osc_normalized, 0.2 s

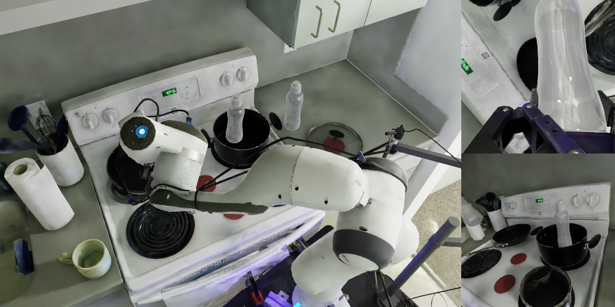R 491 237 335, 48 -24 -84, -51 70 -49, 67. Camera -173 477 1147, 51 -39 -76, -61 -79 0

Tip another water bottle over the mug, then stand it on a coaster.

[-0.027, 0.122, -0.125, -0.182, 0.095, 0.084, 0.38]
